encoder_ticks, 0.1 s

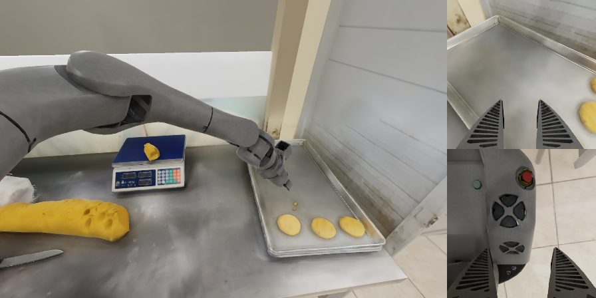R joints -86 0 0 -69 0 -34 1, -23 -230 -401, -2 0 -100, 0 -100 0, 119. L joints -47 6 120 -87 -124 20 26, 561 -212 114, 39 -45 -81, -74 -67 1, 68. Base. Camera 55 23 648, 81 -1 -59, -1 -100 0
1069,2048,2051,1266,2044,1661,2055,119,1514,2118,3412,1063,635,2273,2343,68,0,0,2048

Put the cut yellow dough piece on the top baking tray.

1069,2048,2051,1266,2044,1661,2055,119,1519,2224,3359,1102,638,2339,2346,69,0,0,2048
